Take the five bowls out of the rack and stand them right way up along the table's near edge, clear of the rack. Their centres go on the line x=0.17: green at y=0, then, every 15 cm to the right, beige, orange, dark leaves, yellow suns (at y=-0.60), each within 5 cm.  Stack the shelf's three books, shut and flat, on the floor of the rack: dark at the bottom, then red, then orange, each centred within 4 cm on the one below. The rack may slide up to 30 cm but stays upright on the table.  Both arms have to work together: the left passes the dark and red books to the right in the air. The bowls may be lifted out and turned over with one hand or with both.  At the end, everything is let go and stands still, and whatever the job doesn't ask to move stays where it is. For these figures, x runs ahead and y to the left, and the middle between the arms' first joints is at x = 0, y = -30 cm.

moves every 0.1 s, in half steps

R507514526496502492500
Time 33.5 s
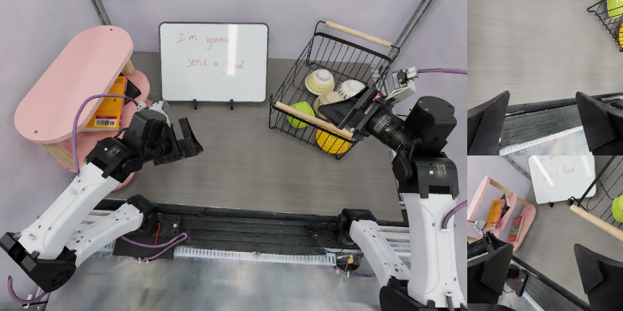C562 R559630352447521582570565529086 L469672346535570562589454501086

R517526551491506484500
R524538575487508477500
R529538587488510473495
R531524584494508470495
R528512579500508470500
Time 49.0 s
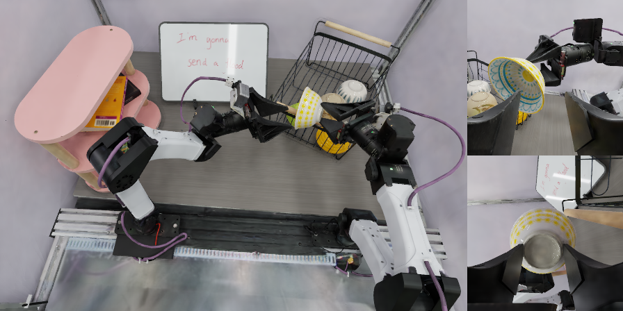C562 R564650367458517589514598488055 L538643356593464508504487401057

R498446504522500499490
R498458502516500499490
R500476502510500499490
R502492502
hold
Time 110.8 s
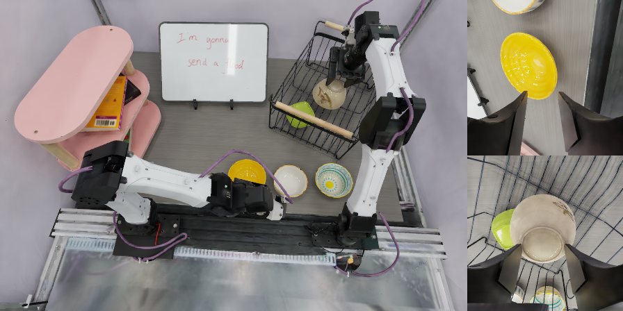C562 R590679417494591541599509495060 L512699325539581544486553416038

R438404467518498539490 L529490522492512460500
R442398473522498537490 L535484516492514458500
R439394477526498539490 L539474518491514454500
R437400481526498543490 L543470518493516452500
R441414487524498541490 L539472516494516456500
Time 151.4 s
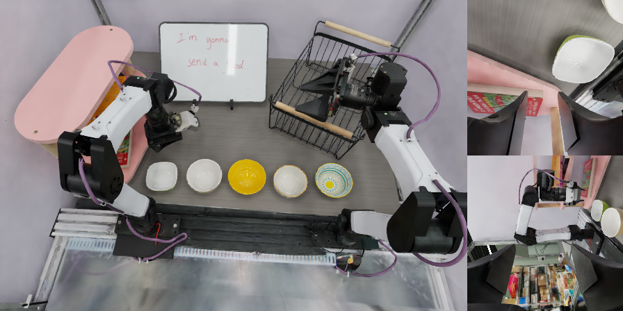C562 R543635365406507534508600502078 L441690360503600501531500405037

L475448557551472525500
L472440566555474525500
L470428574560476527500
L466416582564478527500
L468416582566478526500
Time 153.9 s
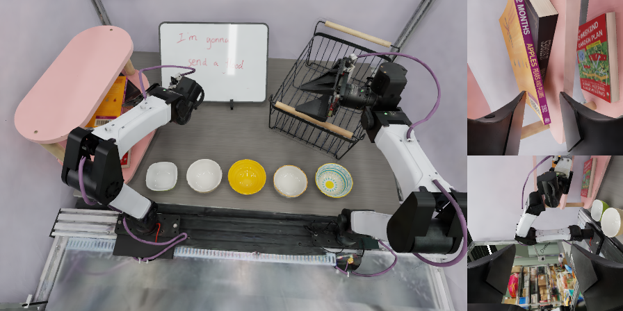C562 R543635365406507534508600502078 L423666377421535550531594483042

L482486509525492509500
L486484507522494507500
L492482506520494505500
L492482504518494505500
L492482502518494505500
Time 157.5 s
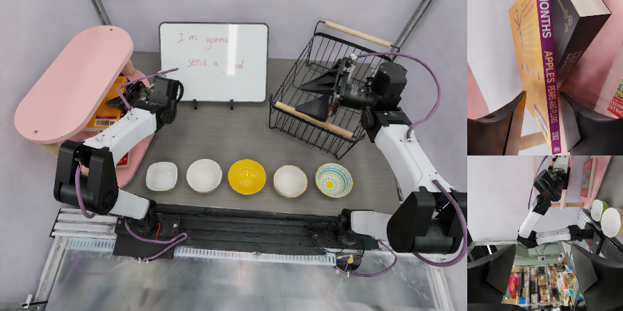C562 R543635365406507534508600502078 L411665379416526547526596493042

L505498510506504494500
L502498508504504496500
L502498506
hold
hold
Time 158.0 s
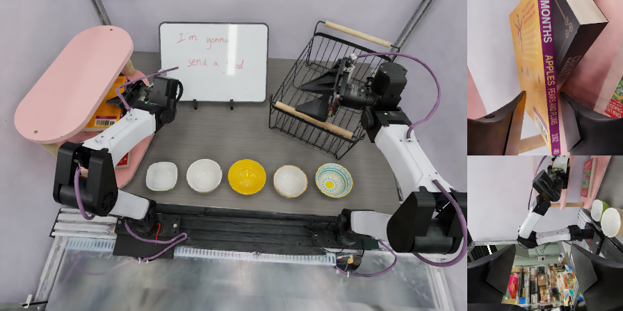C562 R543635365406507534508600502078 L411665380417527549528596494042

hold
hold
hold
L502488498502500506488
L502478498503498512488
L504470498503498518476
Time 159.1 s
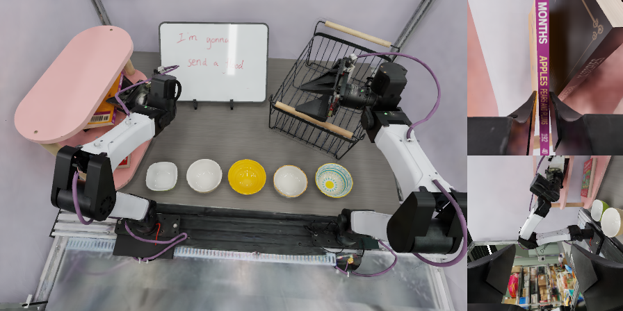C562 R543635365406507534508600502078 L411660380415518550520598498013

L508500496494500506487
L508500496496498506488
L526468493498500504490
L543438488498502504490
L568434490500512502490
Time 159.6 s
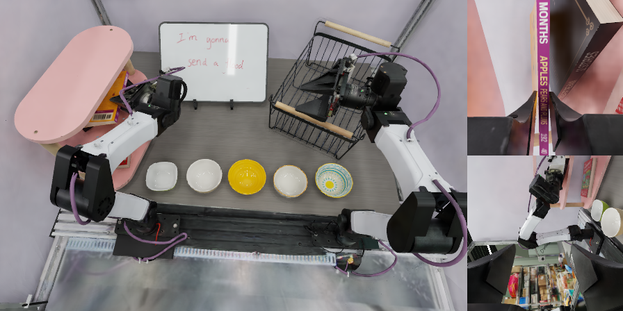C562 R543635365406507534508600502078 L414658380416518552518598495012

L580440490506516502490
L575462484506518504490
L575474484506518504490
L575468488510520503490
L576464490514520501490
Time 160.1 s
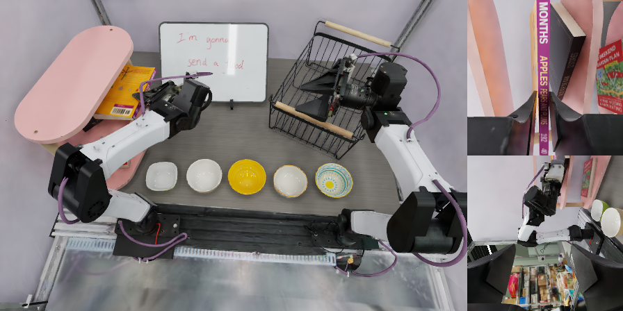C562 R543635365406507534508600502078 L434653380430518569517598491012

L578462494516520501490
L578458496518520499490
L578456496520520499490
L580446500522520497490
L578438500522520495490
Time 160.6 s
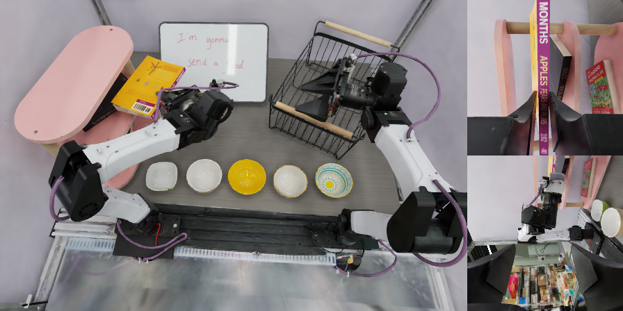C562 R543635365406507534508600502078 L452650379446514583515599493012

L576436500520520495490
L574410502522518493490
L574384506525516489490
L555352509527508484490
L537330510529502480490
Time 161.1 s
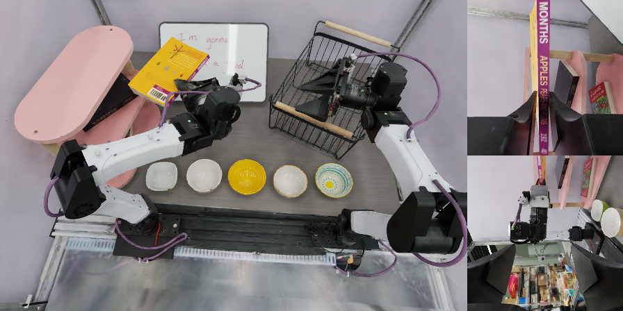C562 R543635365406507534508600502078 L466635380459507591518598501012

L495336514523492487490
L465352518516484497490
L435406522503480510490
L415448525495478518490
L415482523489482523490
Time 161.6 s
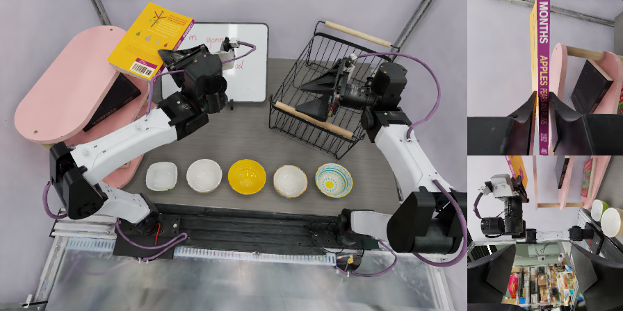C562 R543635365406507534508600502078 L458616382449501586515598508012

L415498519487486525490
L415508517487490523490
L417510519489492521490
L419512524495498514490
L427512528498504508490
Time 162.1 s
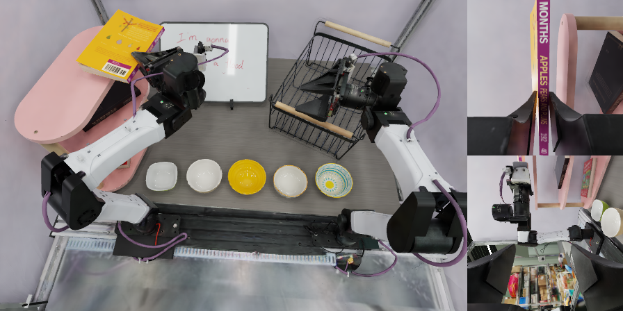C562 R543635365406507534508600502078 L442620384438501578500600499012

L436510530502510502490
L450504529506512500490
L473508524508514498490
L493514520508514496490
L505516518508514496490
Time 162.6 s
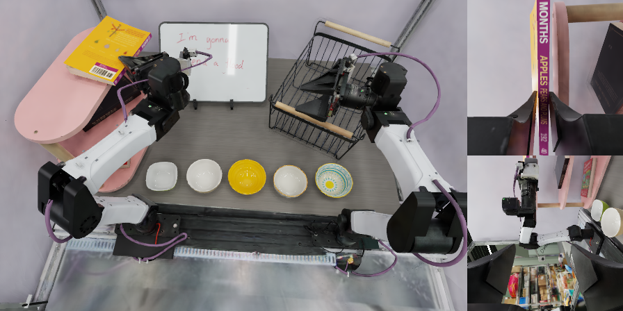C562 R543635365406507534508600502078 L431626386437501577497600495012

L507510514510512493490
L505506512512510493490
L503502510512508493490
L503506510510508495490
L503510510506508496490
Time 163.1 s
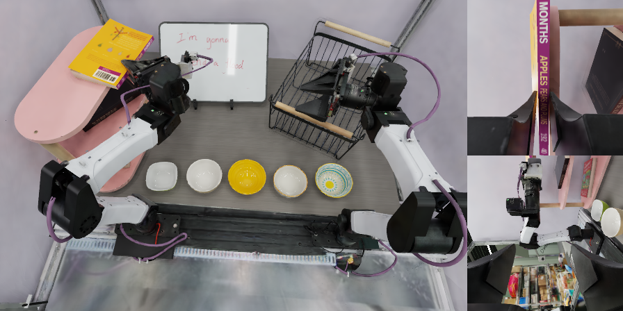C562 R543635365406507534508600502078 L432629387438500578498600498012

L503510510504508498490
L503508510502508498490
L503508512500508500490
L503508512500506500490
L503506512500506500490
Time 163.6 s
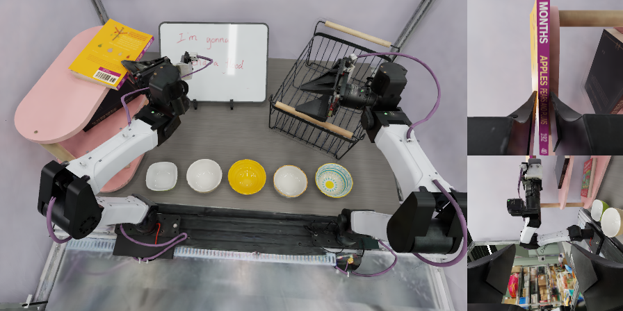C562 R543635365406507534508600502078 L432629387438499579499600500012

L503508512500506500490
L503506512500506498490
L503506512500506498490
L503508510500506498490
L503508510500506498490
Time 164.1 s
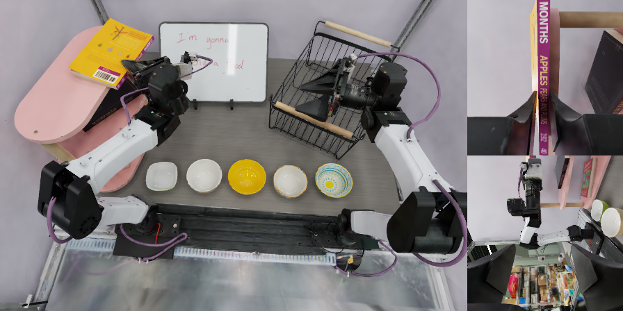C562 R543635365406507534508600502078 L432629387439499579499600500012

L504508508
L504506506
L504506504
L504506504
L504506504
L504506504
L504508504
L504506504
L502506504
L502506504
L502506504
L502506504498502500532
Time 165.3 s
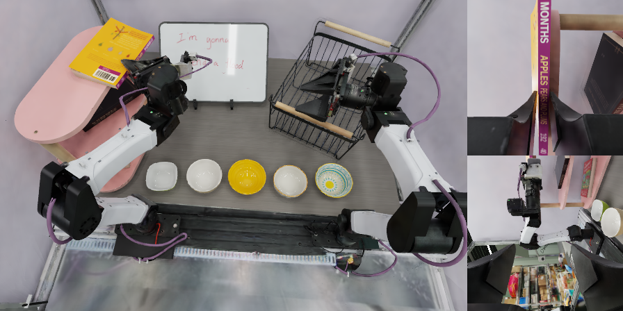C562 R543635365406507534508600502078 L432629388440499580500600501013

L504506504498502500532
L502506502498500502529
L496494496498494504500
L491486490502492504500
L491482490502492502500
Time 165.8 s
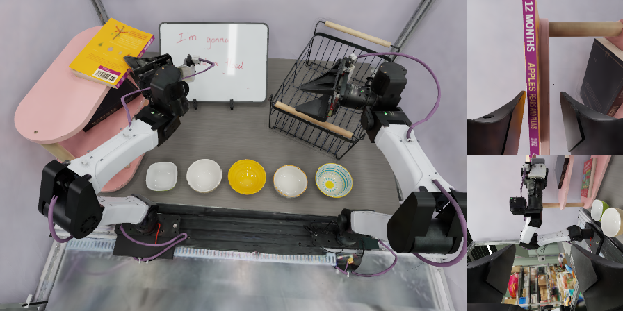C562 R543635365406507534508600502078 L433632389443501582500600498043

L493482490504494502500
L493484490504494500500
L496484492504496500500
L521486479
L548488463
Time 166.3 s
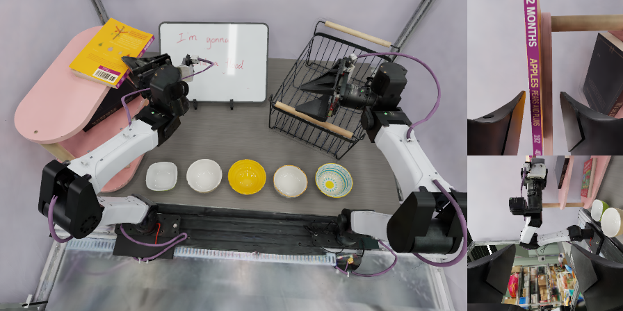C562 R543635365406507534508600502078 L433631388441501581498600498043

L556490461
L563506482501508490505
L558522505497512484505
L549524515495512484500
L554540533491520480507
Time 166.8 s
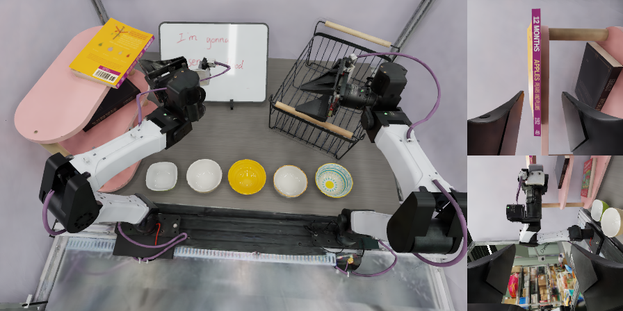C562 R543635365406507534508600502078 L444632386445503584503600499049

L551556545489524477507
L547556547489524477505
L524572539485516475510
L499586524480506473510
L481584515480500471507
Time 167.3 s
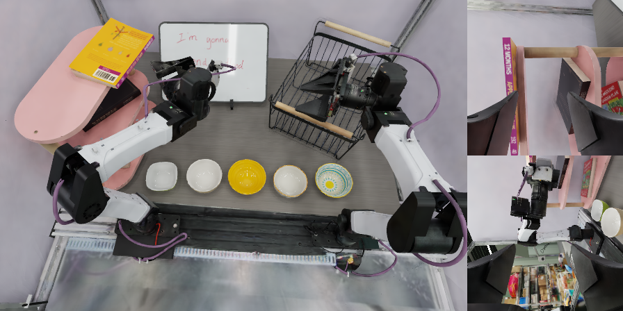C562 R543635365406507534508600502078 L449641392453513587513599492063

L464586504476488473507
L456584492477482475506
L459568488479480479500
L459568486475476479505
L461566486473470479505
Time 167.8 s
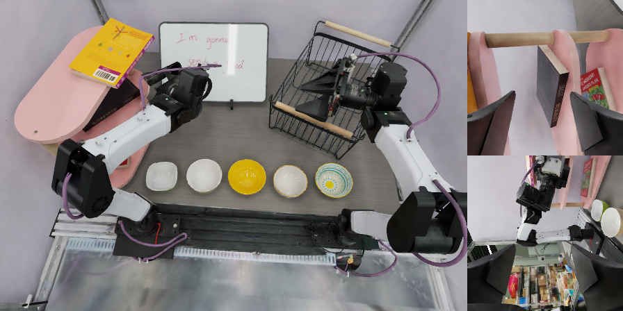C562 R543635365406507534508600502078 L441654391446529579526595483071

L465566490469466478508
L465570486465462480505
L469568482463460480507
L471564478461460480500
L457558478465462482506
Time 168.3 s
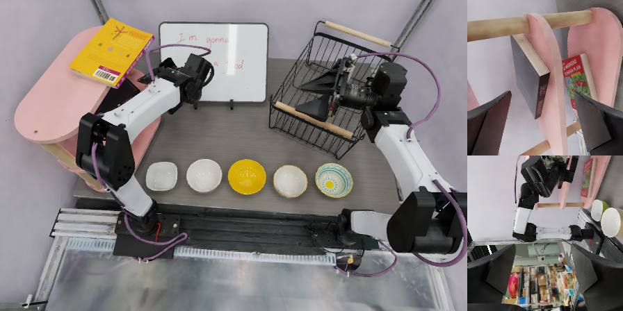C562 R543635365406507534508600502078 L436665394434549558542587474082

L447552479467466484500
L445542479473472487500
L453530483481482491500
L465520488488492493500
L471514492492496494500
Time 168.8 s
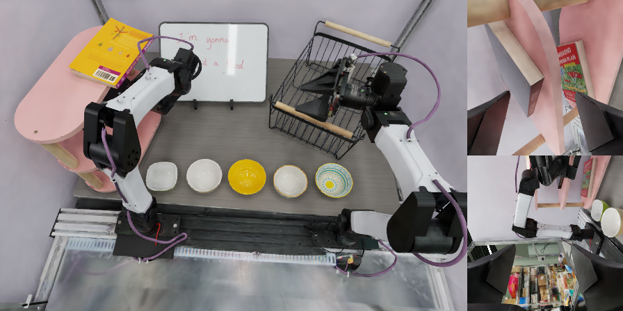C562 R543635365406507534508600502078 L427671394430558543551582472085

L474512493492498496500
L478512493494500498500
L479512491494500498500
L479512491494502498500
L480508493
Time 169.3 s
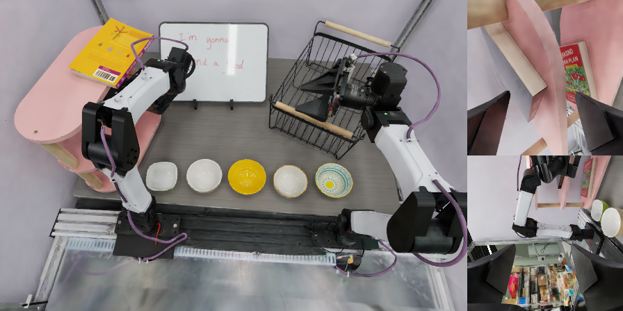C562 R543635365406507534508600502078 L423672395431559541552581471085

L481504491
L487500489
L493498488
L495498486
L495496484
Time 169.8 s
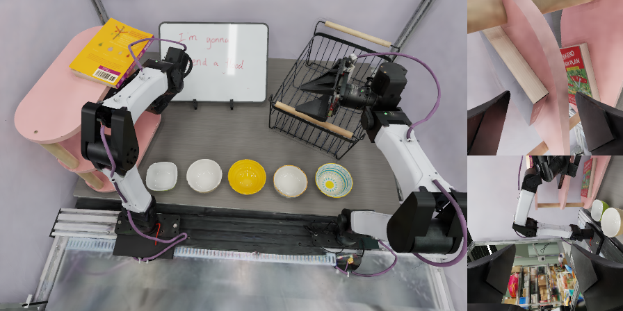C562 R543635365406507534508600502078 L421673396431559541551580470085

L495498484
L495496484
L497496488
L498498492
L500502494
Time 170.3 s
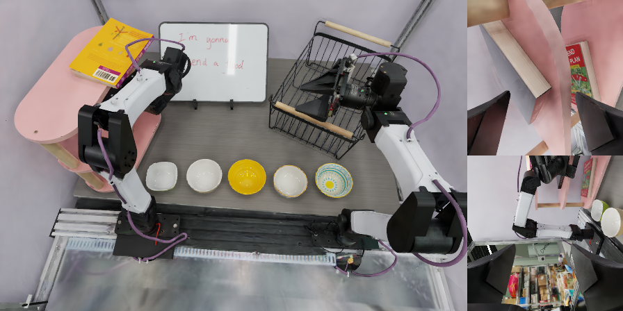C562 R543635365406507534508600502078 L421672395432560542552580471085

L500504494
L500504496
L500504498
hold
hold
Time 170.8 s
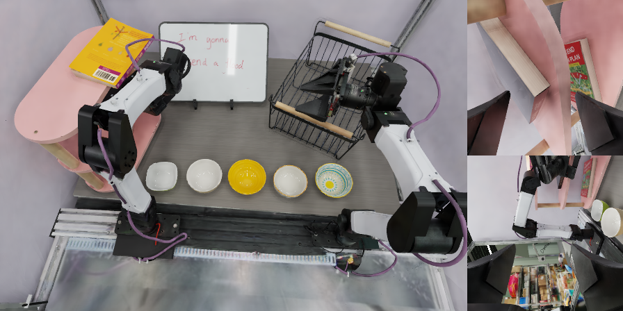C562 R543635365406507534508600502078 L421673394431560541552580469085

hold
L500522504500494500500
L498540506500490500500
L506564496492492492500
L515586487481496487500
L524578469479498485500
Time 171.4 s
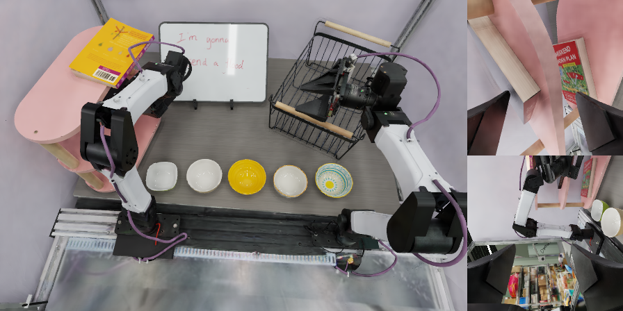C562 R543635365406507534508600502078 L420676393430561539553580471086

L533578448477498481500
L539576436477498481500
L542572424477496479500
L548572419477496475500
L550570417475496475500
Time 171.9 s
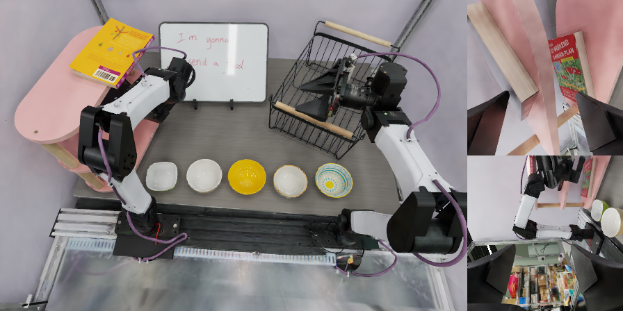C562 R543635365406507534508600502078 L422676388429558539552581473087

L552570417477496475500
L552568417476496473500
L552568417476496473500
L552566417478494471500
L541538436483496481500
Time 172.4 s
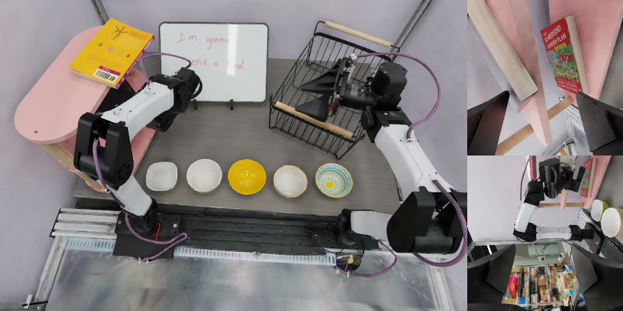C562 R543635365406507534508600502078 L426676380429558539552581473087

L529508452489496487500
L518480469496496496500
L509454481502498502500
L508456492
L506460500506500502500
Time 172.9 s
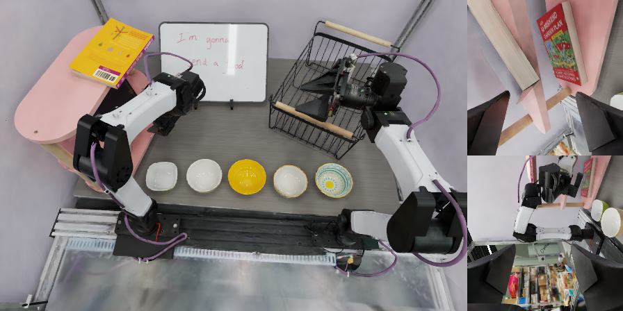C562 R543635365406507534508600502078 L428674375429560536553580472086

L504470502506502502500
L504476504506502502500
L506478506506502502500
L506478506506502502500
L504480508506502502500
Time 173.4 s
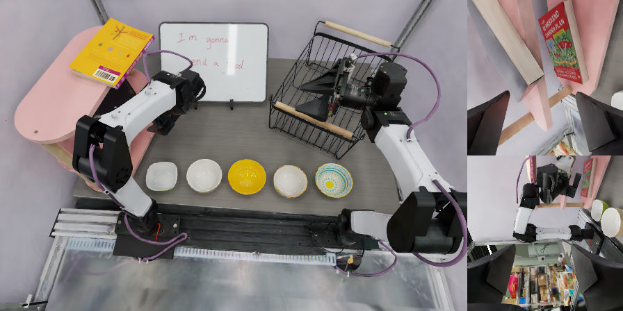C562 R543635365406507534508600502078 L429672375429560537553580472086

L502484506506502502500
L498490504
L498494502
L498496502
hold
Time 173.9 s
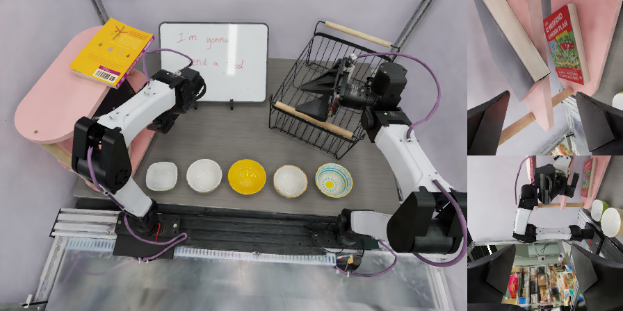C562 R543635365406507534508600502078 L429670375429559538553581473086

hold
hold
hold
L485504527
L471506554
L464508568500498500500
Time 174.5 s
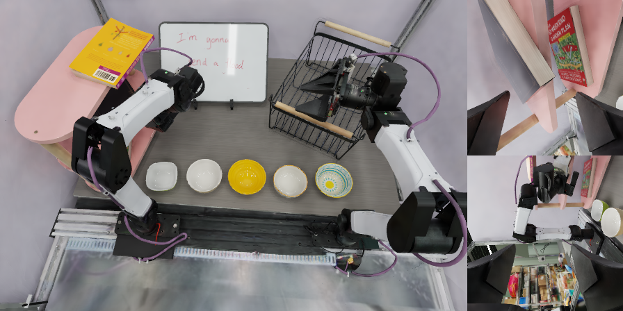C562 R543635365406507534508600502078 L427669378429558539552581473086

L452516579
L450530581
L463550560494504498500
L480564543494504494500
L516586527489510483500
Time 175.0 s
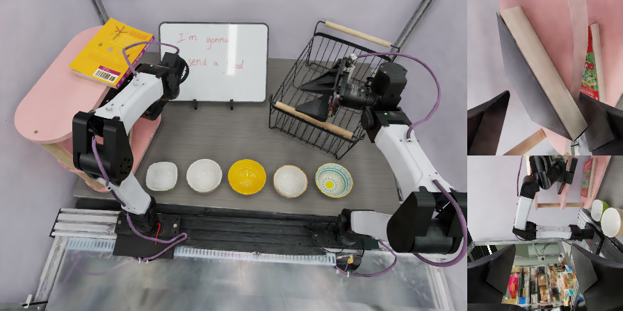C562 R543635365406507534508600502078 L418670387426556538551583477086

L539610514480514471500
L565608508480512467500
L586594505484510467500
L598580503488508471500
L608578502488506469500
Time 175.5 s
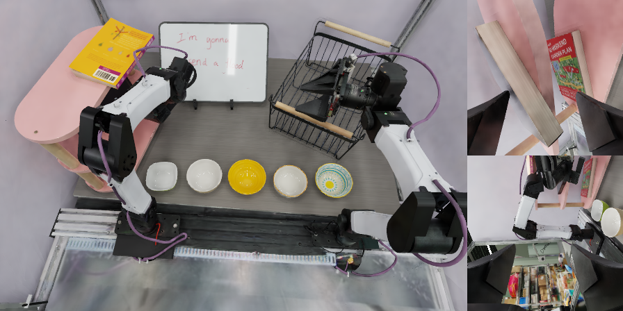C562 R543635365406507534508600502078 L423676388430559539553580473086

L606576496488502469500
L602578492486498467500
L576548490489496479500
L549520487491494488500
L527492486494492500500
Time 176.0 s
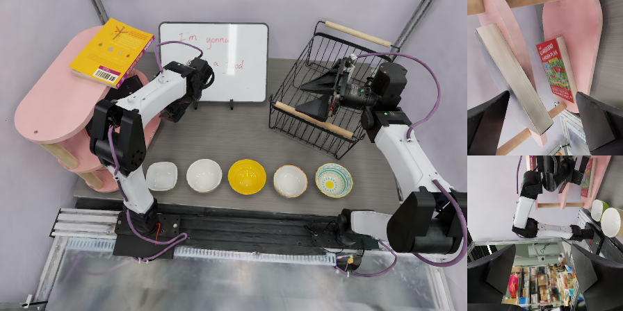C562 R543635365406507534508600502078 L436675389432561541555579473086

L507468488497492510500
L499474488497506518500
L497488488499520522500
L503504486499534524500
L505502490505542522500
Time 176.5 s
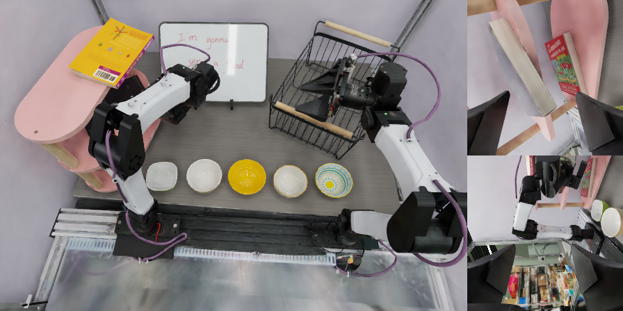C562 R543635365406507534508600502078 L437671386431555547544584468086

L510494501513546517494
L515494511515546517494
L519496511517546517493
L525498511519546517500
L530496498529540514493
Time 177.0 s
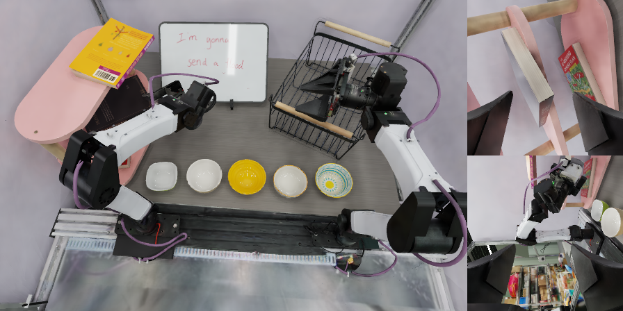C562 R543635365406507534508600502078 L439670383442544569525590464077

L535490488539532512495
L537484474545528510491
L532482466544524506494
L521484475536516502500
L513480477530516502500
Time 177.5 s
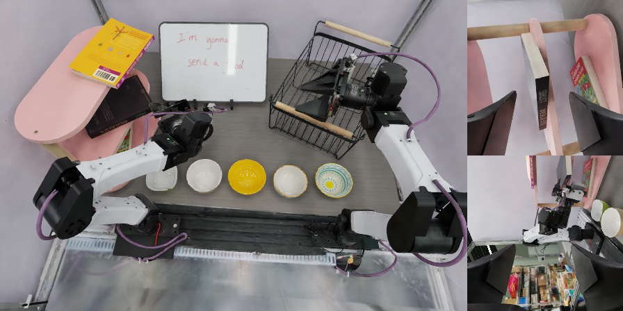C562 R543635365406507534508600502078 L444669376454525585514597479068

L509484479522518505500
L507494476516522507500
L507494484512520505500
L504500498510516503494
L500510508506514504494
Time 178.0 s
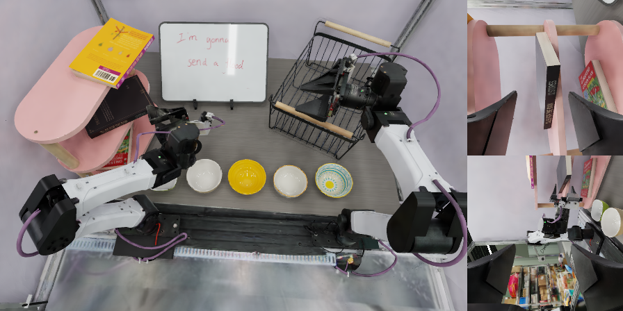C562 R543635365406507534508600502078 L444665372462513592509599490064

L497520514504516506495
L497520518504518504500
L495518520504520502500
L503514520504520500500
L509512518504518500500
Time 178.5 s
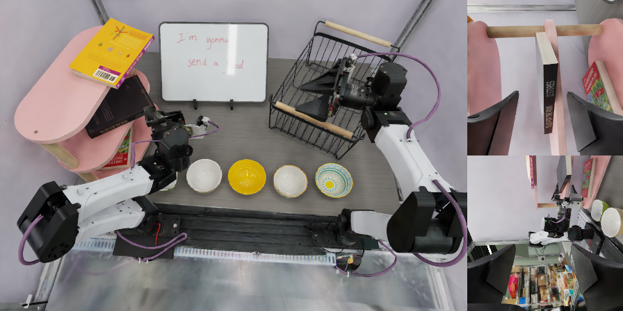C562 R543635365406507534508600502078 L441666372465510593505599491062

L513512515502516500500
L513514513502514498500
L511516511500512498500
L511516509500510498500
L508514508500508500500
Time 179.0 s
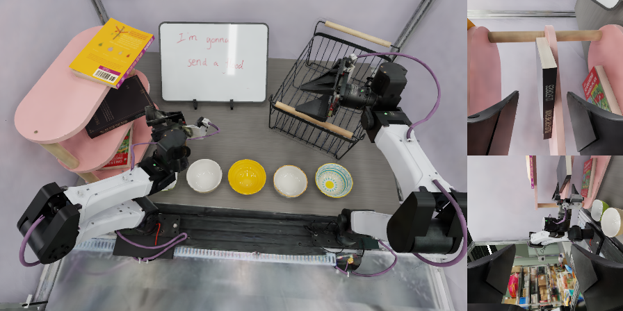C562 R543635365406507534508600502078 L441667373469510595505600492062

L508508506500506500500
L504506506
L502502504
hold
hold
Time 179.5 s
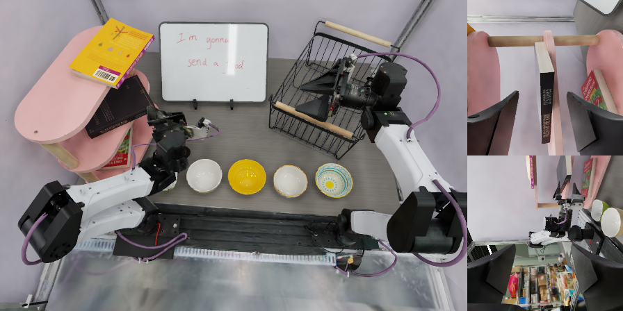C562 R543635365406507534508600502078 L442668374472509595505600492062

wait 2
L485502517
L470502536502494502500
L474502533
L480498537
L488490535506504498500
